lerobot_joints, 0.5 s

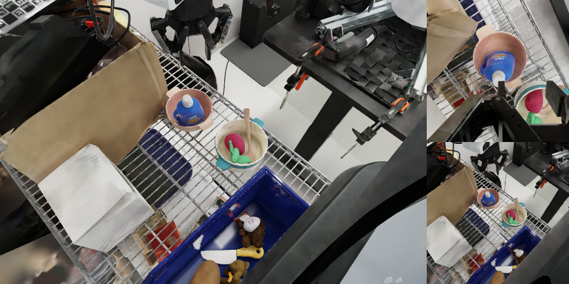R joints -34 38 23 -90 -18 123 -68, 667 -190 222, -3 -3 -100, -89 45 1, 50. Camera 893 129 611, -30 -34 -89, -76 65 0
{"j1.pos": -33.5, "j2.pos": 38.0, "j3.pos": 22.6, "j4.pos": -89.6, "j5.pos": -18.1, "j6.pos": 122.7, "j7.pos": -68.3, "grip.pos": 56}

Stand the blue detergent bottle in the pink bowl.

{"j1.pos": -34.2, "j2.pos": 36.1, "j3.pos": 22.7, "j4.pos": -93.1, "j5.pos": -16.9, "j6.pos": 123.7, "j7.pos": -68.4, "grip.pos": 57}
